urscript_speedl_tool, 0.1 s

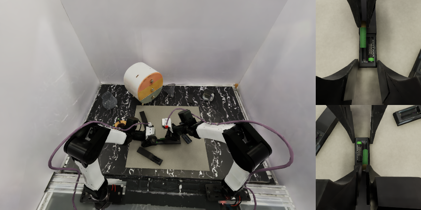R 27 764 359, -84 54 1, 1 -1 100, 9. L -38 795 351, 91 42 1, 1 1 -100, 34. Camera 817, -2 78 62, 100 3 0

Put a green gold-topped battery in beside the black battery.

speedl(in_tool([0.001, -0.001, 0.003, 0.01, 0.03, -0.01]), a=5) # right
rq_move(255) # right
speedl(in_tool([0.000, 0.000, 0.000, 0.00, 0.00, 0.00]), a=5) # left
rq_move(204) # left
